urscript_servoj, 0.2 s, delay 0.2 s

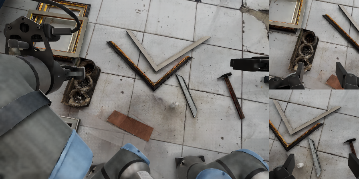R joints -72 -55 -112 -77 83 15, 376 -260 429, 47 1 -88, 0 -100 -1, 87. L joints -51 -56 -112 -83 73 38, 381 248 411, 43 -1 -90, -3 -100 0, 56. Camera 207 88 830, 26 -6 -97, -7 -100 4
servoj([-1.2633, -0.9536, -1.9492, -1.3400, 1.4401, 0.2680]) # right
rq_move(0) # right
servoj([-0.8863, -0.9718, -1.9479, -1.4444, 1.2804, 0.6584]) # left
rq_move(92) # left

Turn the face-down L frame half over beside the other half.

servoj([-1.2723, -1.1503, -1.9888, -1.2706, 1.4489, 0.5182]) # left
rq_move(100) # left
